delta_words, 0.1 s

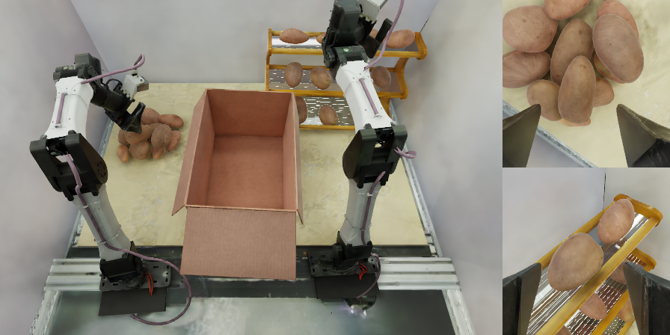R 340 494 720, 73 7 68, 68 4 -73, 88. L -388 714 563, 36 88 32, 69 -2 -72, 82. Camera 859, 1 88 48, 100 -1 0

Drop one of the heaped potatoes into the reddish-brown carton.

R right 0 L right 2 down 4 away 17 tipaway 7 cw 6 tipright 1 close 1
